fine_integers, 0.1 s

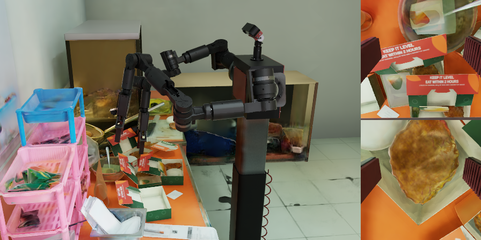R 544 34 52, 14 11 -98, 12 -99 -9, 83. L 632 259 226, 20 -2 -98, -9 -100 0, 84. Camera 508 1778 859, -10 -93 -34, -99 10 0
54400,3403,5202,-30245,-1749,-2217,8333,63195,25943,22586,31154,-1471,3206,8411

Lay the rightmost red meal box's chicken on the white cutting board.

54364,3325,4897,-30274,-1819,-2234,8560,63354,25802,22339,31145,-1542,3311,8556
